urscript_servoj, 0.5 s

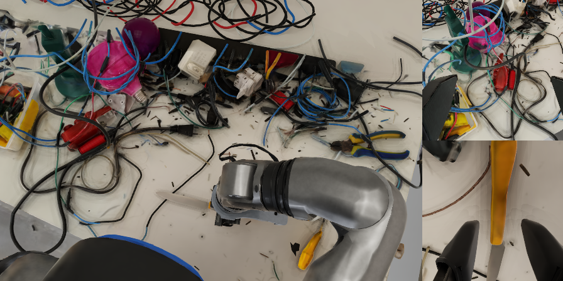R joints -113 -31 107 -20 -94 -56 -6, 185 -30 28, -1 0 -100, -98 -17 1, 37. L joints 43 67 88 -6 -40 50 -84, 162 342 238, 71 -40 -58, -48 -88 3, 82. Camera 91 -30 696, 29 10 -95, 33 -94 0
servoj([-1.9719, -0.5473, 1.8716, -0.3514, -1.6463, -0.9726, -0.0994]) # right
rq_move(140) # right
servoj([0.7564, 1.1723, 1.5424, -0.1060, -0.6938, 0.8645, -1.4739]) # left
rq_move(0) # left

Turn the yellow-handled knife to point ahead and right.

servoj([-1.9693, -0.5175, 1.9208, -0.3290, -1.6417, -0.9261, -0.0737]) # right
rq_move(137) # right
